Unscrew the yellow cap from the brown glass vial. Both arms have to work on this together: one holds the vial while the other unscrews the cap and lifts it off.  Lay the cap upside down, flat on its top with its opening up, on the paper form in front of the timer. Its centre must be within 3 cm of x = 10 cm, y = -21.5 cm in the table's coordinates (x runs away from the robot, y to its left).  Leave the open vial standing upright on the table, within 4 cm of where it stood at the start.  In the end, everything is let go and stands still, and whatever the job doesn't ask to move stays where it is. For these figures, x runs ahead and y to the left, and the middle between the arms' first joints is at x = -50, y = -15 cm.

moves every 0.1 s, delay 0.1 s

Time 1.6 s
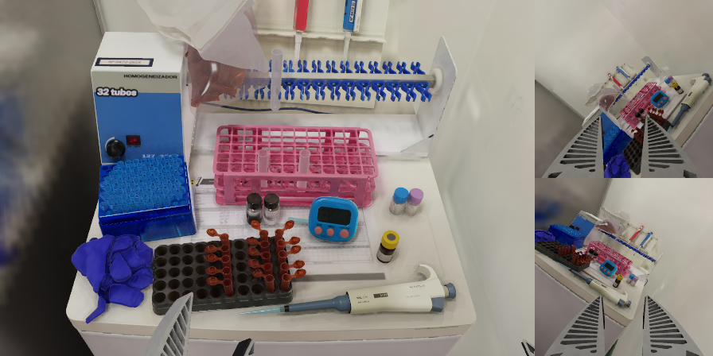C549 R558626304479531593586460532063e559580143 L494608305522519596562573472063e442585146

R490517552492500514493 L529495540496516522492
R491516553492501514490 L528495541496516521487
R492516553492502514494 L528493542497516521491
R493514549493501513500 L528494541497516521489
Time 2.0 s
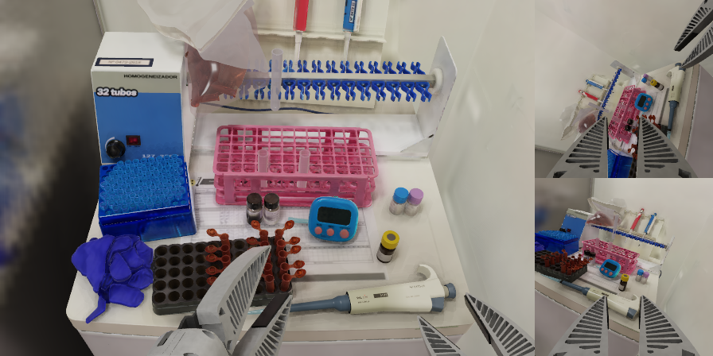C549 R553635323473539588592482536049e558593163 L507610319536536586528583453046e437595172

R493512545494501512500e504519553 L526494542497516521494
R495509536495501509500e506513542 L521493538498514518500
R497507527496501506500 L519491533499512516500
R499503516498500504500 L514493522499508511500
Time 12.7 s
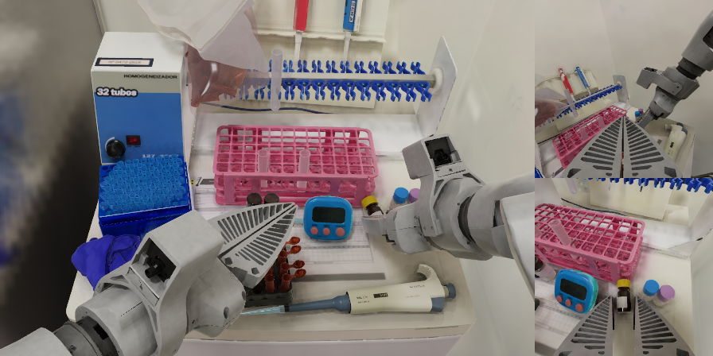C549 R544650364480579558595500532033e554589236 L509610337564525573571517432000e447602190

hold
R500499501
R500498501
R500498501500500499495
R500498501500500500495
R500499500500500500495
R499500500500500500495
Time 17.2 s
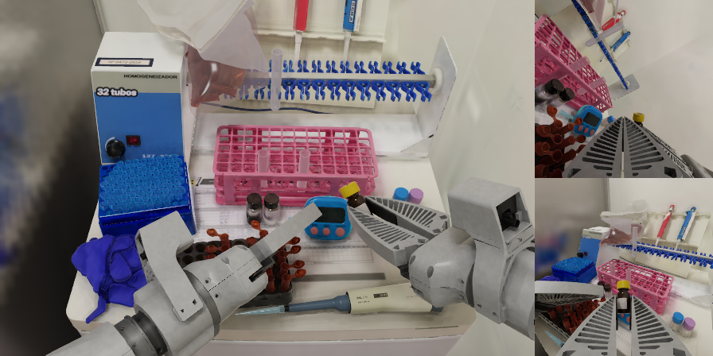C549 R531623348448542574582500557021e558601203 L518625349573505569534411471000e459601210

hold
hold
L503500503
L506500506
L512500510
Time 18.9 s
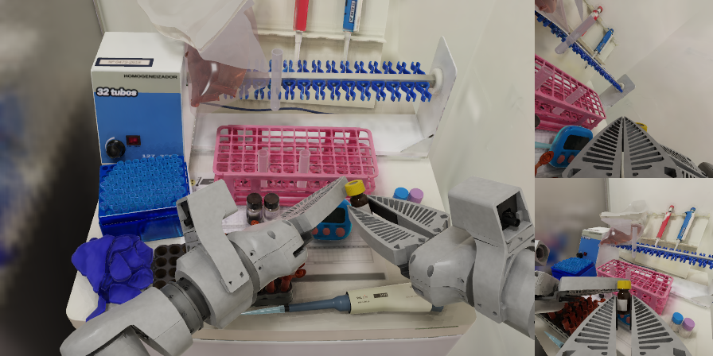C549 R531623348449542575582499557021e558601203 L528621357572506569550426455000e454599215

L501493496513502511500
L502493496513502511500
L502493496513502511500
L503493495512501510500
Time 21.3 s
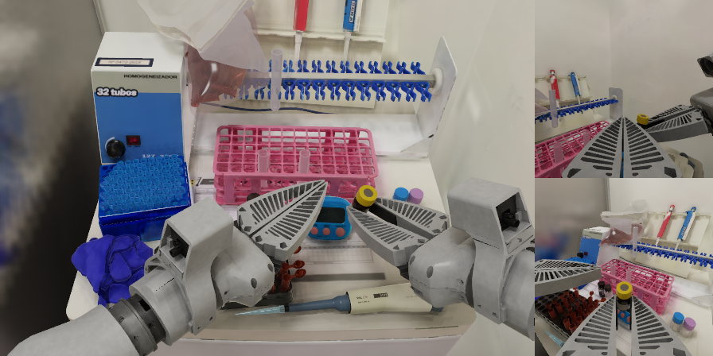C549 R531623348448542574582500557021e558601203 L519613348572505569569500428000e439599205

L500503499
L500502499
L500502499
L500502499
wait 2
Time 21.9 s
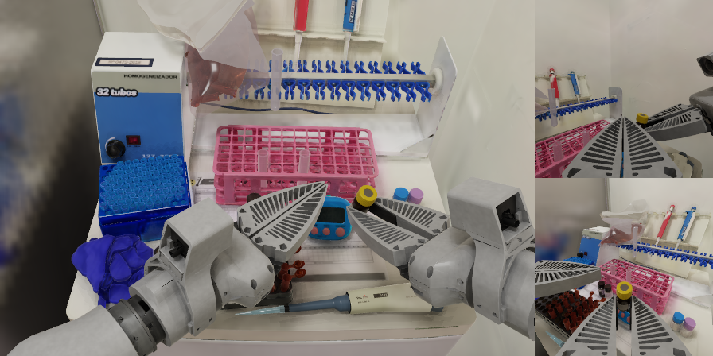C549 R531623348448542574582500557021e558601203 L519614347572505569569499428000e439599205

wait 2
R503503500499502500500 L499500499500500502509
R506507500498503499500 L499499499501500505509
R511514500496506498500 L498499497503500510513
R516518501495508497500 L498498496505501513508
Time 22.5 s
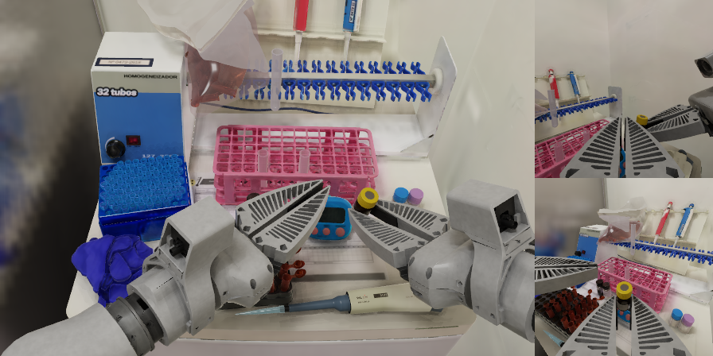C549 R533626348452545575584500554021e557600203 L519613347572509569569505427009e437598205

R519522501493510497500 L497498495506501516512
R521525501493511497500 L496497495506501517509
R519524502494510497500 L496496494506501518513
R516524502494509498500e498499502 L496496495507501518509
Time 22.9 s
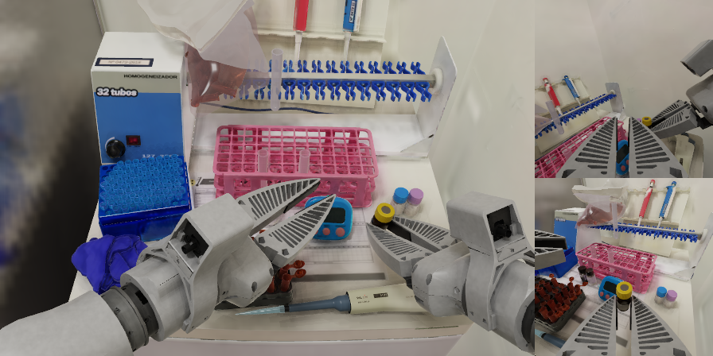C549 R541636349465554577591500541021e554600203 L518612344570521568563526427022e432596204

R512523501496506499500e502501501 L496496495507501518513
R509522501498503499500 L496496495507501518509
R506520501 L495494495507500517510
R505519500 L495493496507501517507
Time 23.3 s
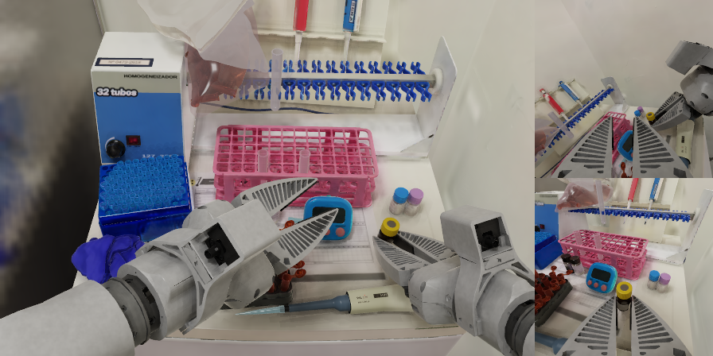C549 R544644350470557576593500536021e554600203 L517611341565532569553546429035e427594205

R504514499 L496494497506501514500
R504511499 L497495498505500511500
R503507500e508502498 L498497499503500507500
R503504500e509503498 L499497500501500503500
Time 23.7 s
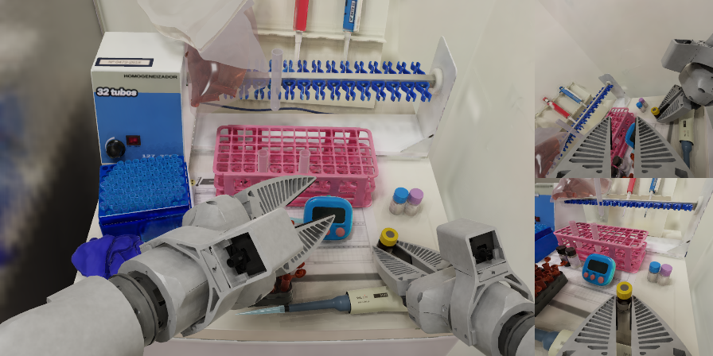C549 R544649350470557577593501536021e554600202 L516610340560538571545558431038e424592206

R503503499 L499498501
R502503499
R501502499
hold
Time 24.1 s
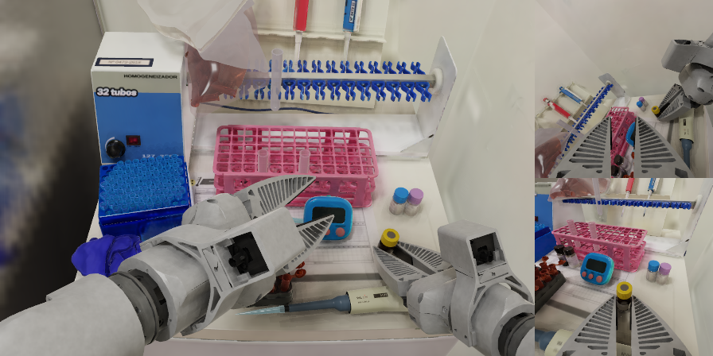C549 R545649350471557577593500536021e556600202 L516610340560538571544558432038e423591207

hold
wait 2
L501500500501501502500e500500501
L505499497503503505500e502500503
L510497494505505509500e504501505
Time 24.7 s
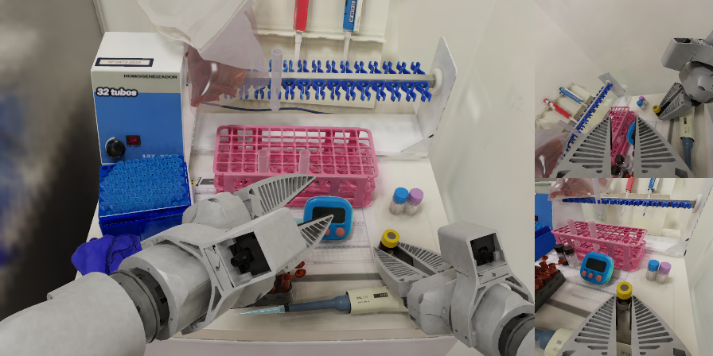C549 R545649350471557577593500536021e556600202 L516610340559539571541561432038e424592208

L514496492507507514500e507502507
L514495492508508517500e509503509
L512494492509508518500e510503509
L507494494509507519500e510503509
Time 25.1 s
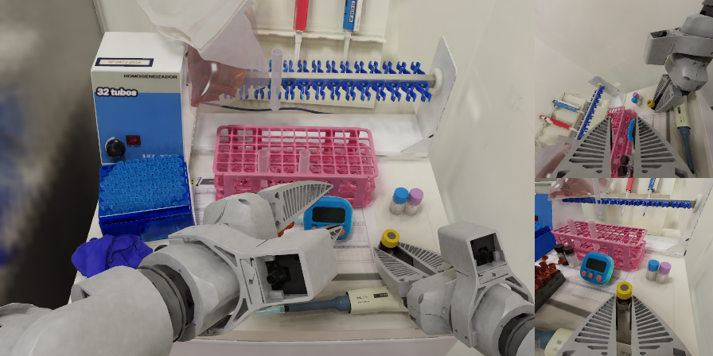C549 R545649350471557577593500536021e556600202 L520610337555547569518574435038e426592211

L503495495508505520500e511502510
L499494497508504519500e510502509
L496492499507502516500e508501508
L496494500505501512500e507501506
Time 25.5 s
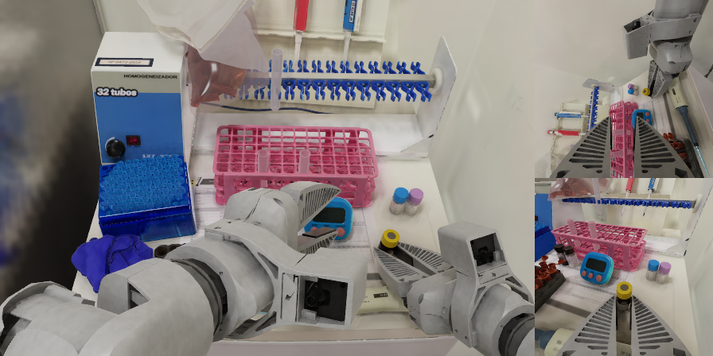C549 R545649350471557577593500536021e556600202 L518609336544554572494581442038e430593214

L498495500503501507500e504501504
L500497500501501503500e502500501
L501498500
hold
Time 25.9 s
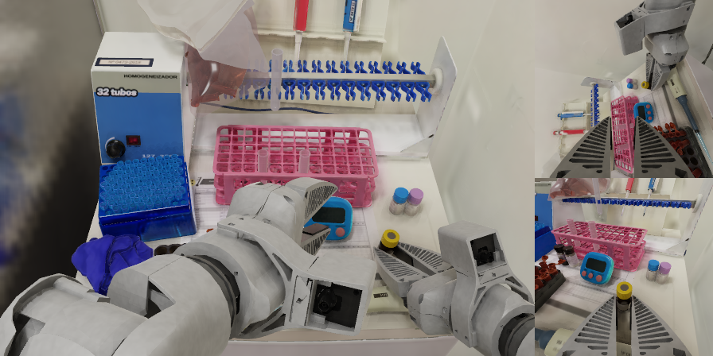C549 R545649350471557577593500536021e556600202 L518608336541555572489582444038e431593215

hold
hold
R500500500500500500516
R500500500500500500516
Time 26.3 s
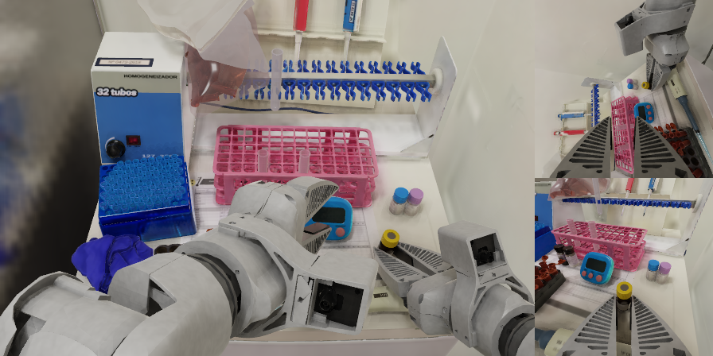C549 R545649350471557577593500536026e556600202 L518608336541555572489582444038e431593215

R500500500500500500510
hold
hold
hold
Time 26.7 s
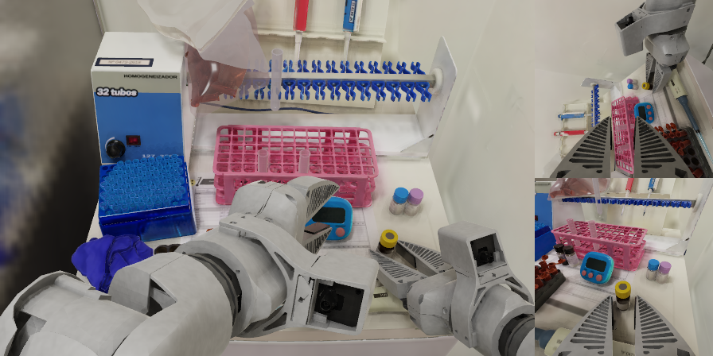C549 R545649349471557576593500536036e556600201 L518607336541555572488582444038e431593215

hold
R499499501501500500500
R499499501502500500500
R498498503506500502500
R498499504508500503500
R499501504508500503500
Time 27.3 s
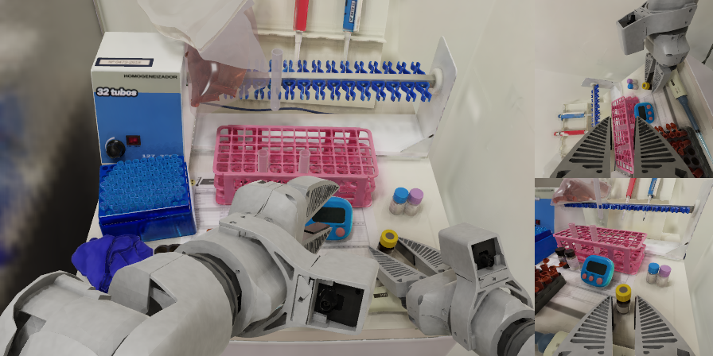C549 R544649351469551580593500536036e556600199 L518607336541555572488582444038e431593215

R499500504508500503500e506502490
R500500503506500502500e508502492
R502502501504500500500
hold
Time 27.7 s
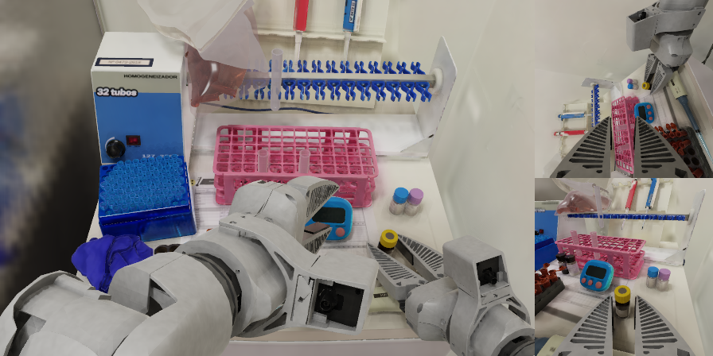C549 R544649352468544584593500536036e557601197 L518607336541555572488582444038e431593215

hold
hold
hold
R500499500501500500495
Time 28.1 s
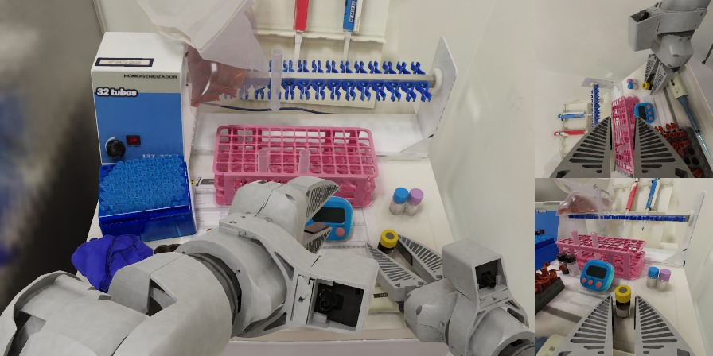C549 R544649352468543584593500536036e557601196 L518607336541555572488582444038e431593215

R500500500501500500495
R500500500500500500495
R501500500500500500495
R501499500500500500495
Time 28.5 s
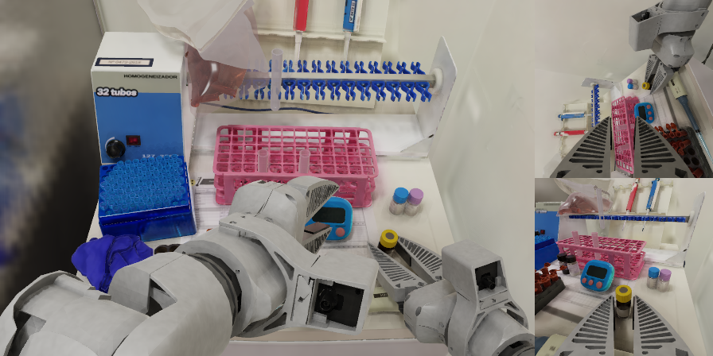C549 R544649352468543584593500536027e557601196 L518607336541555572488582444038e431593215

R500499501500500500495
R500499501500500500495
R500499500500500500495
R500499500500500500495
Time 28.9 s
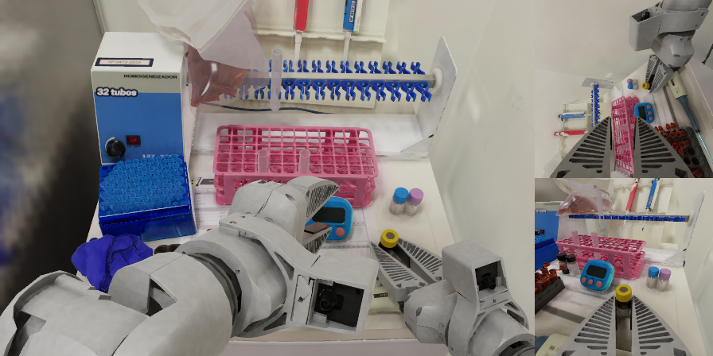C549 R544649352468543584593500536023e557601196 L518607336541555572488582444038e431593215

R500499500500500500495
R500500500500500500495
R499497500500500500507
R499494500
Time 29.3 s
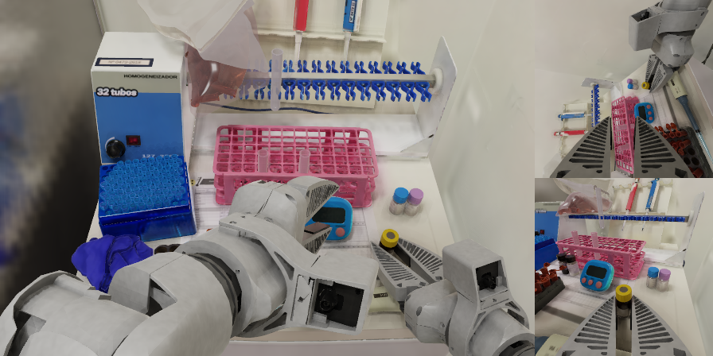C549 R544648352468543584593500536023e557601196 L518607336541555572488582444038e431593215

R497487500
R496483501502499499500
R492479502505499497500 L501501500e493495504
R490478502508499494500 L501502501e492494506
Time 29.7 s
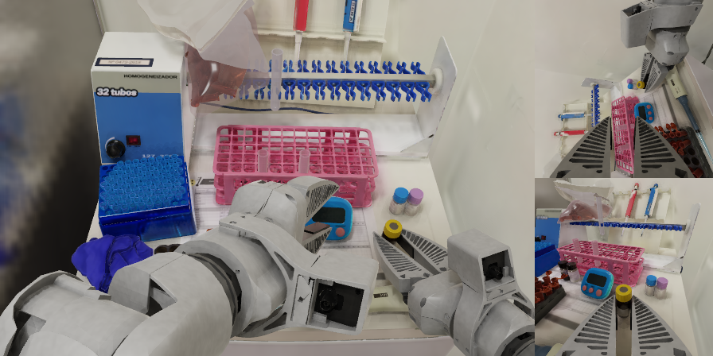C549 R543642353468541586593497536023e558601195 L518608336541556572488582444038e431593216

R489478504513498491500e506501485 L502503505
R488480504516498489500e508501485 L504504506
R488486504519498486500 L506507507
R485487505521497484500 L508508509
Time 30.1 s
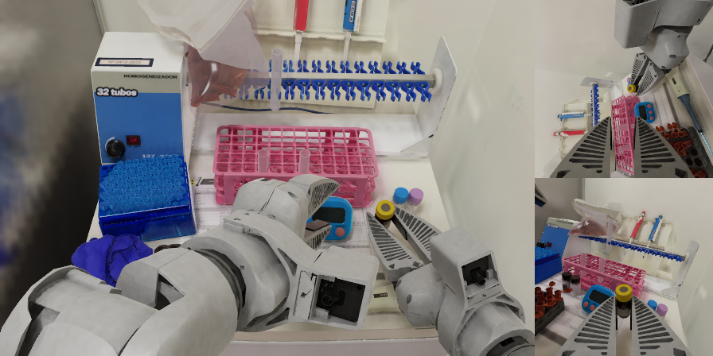C549 R539632355472524593591476534023e560601192 L519609338541555573488582444038e430592218

R484489505521497484500 L510509510
R484487506522497484500 L510509510e500496511
R484484507522497484500 L510509509e500495511
R484484507521496485500 L506509511
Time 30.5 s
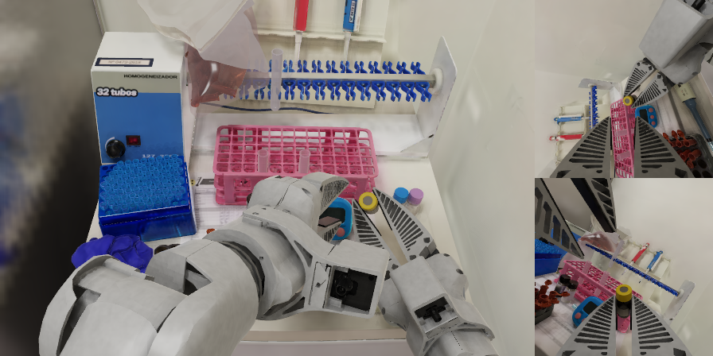C549 R534627357472501596581447524023e564602195 L522613342541555572488582444038e432591221

R486486507518497488500 L506507509
R488488507515497489500 L506506507
R490491505511498492500 L505504504
R494493503508499495500 L504503502
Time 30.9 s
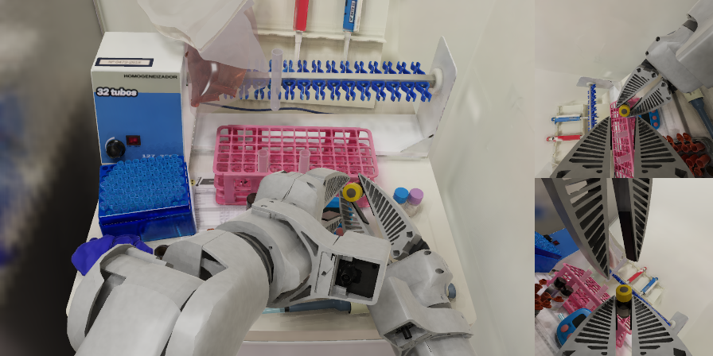C549 R530623359468485593572432513023e567602203 L523615346541555573488582444038e433591224

R495496501504499498500 L503501500
R496498500 L503501499
R496499499 L503501499
R496500499 L503501499
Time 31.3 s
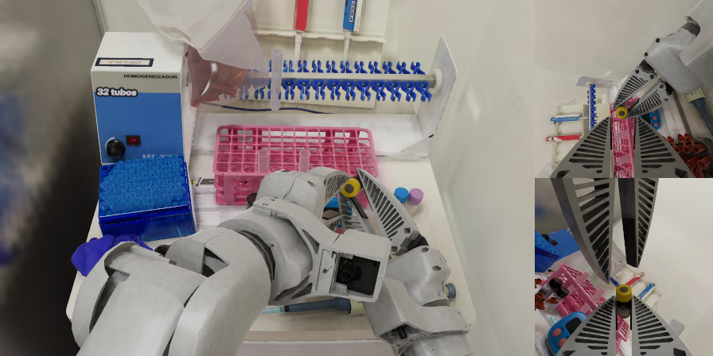C549 R530622360468482593571430511023e568602207 L523615346541555573488582444038e433591224

R496500499
R496500499
R498500499
hold
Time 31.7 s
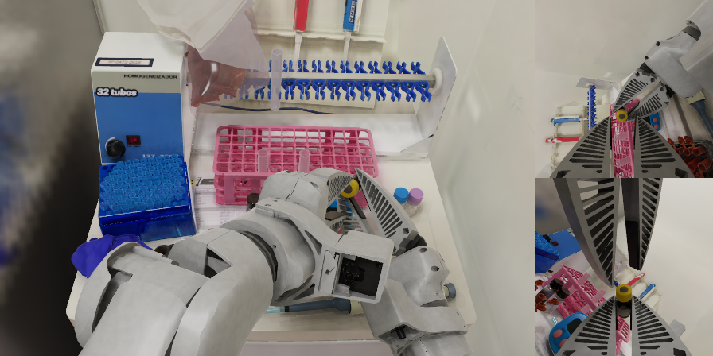C549 R529622360467482593571430511023e568602207 L524615346541555572488582444038e433591224

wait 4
L501501502500500500495
L503503504500500500495
L505505508500500500494
L507506511
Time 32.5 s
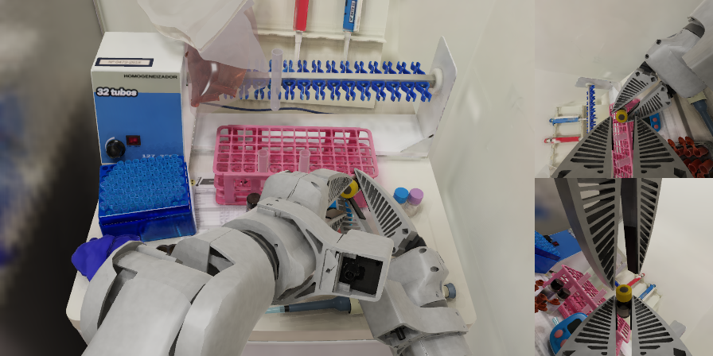C549 R529622360467482593570430511023e568602207 L524617348541556572488582444033e434590226

L508505510
L508504508
L506503506
L504502504
